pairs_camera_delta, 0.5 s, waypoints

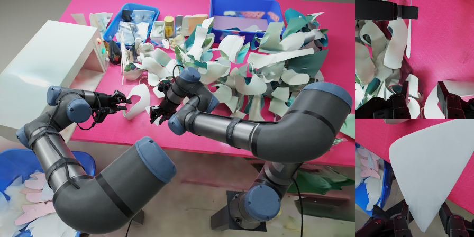R -103 15 984, -51 60 61, 81 9 58, 41. L -239 -64 961, 66 6 75, -60 64 48, 40. Camera 1012, 1 -51 -86

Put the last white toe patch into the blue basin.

R: position x=-62 y=-27 z=+2 rotation rx=-0.7 ry=-13.1 rz=-3.2 grip=-40 | L: position x=+0 y=+0 z=+0 grip=+1
